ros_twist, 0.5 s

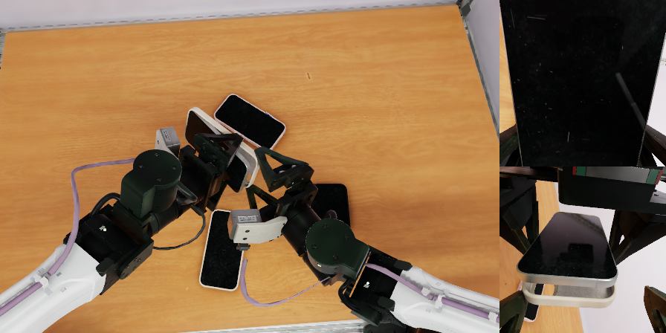R 269 -31 210, 84 51 -17, 30 -19 94, 91. L 306 15 195, 61 -65 -45, 36 -28 89, 75. Camera 58 -6 816, 35 -2 -94, -7 -100 -1

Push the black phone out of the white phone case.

right_twist: {linear: {x: 0.002, y: 0.000, z: -0.001}, angular: {x: 0.00, y: 0.01, z: -0.01}}
right_gripper: {position: 0.092}
left_twist: {linear: {x: 0.002, y: -0.002, z: -0.003}, angular: {x: 0.01, y: -0.01, z: 0.00}}
left_gripper: {position: 0.060}
